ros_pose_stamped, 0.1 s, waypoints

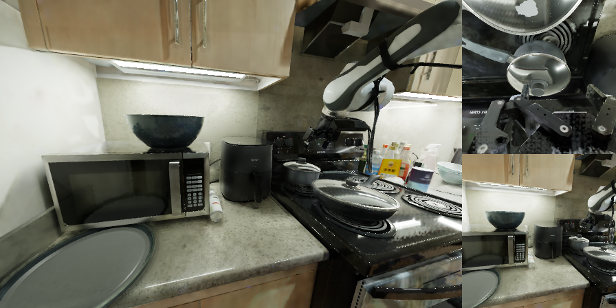R 700 -222 226, 42 -14 -90, 29 96 -1, 88. Camera 264 424 335, 88 -43 -21, -43 -90 3
pose: {position: {x: 0.7002, y: -0.2217, z: 0.2258}, orientation: {x: 0.139, y: 0.964, z: -0.039, w: 0.223}}
gripper: {position: 0.0880}

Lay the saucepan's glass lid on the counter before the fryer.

pose: {position: {x: 0.7447, y: -0.2500, z: 0.2275}, orientation: {x: 0.139, y: 0.961, z: -0.038, w: 0.237}}
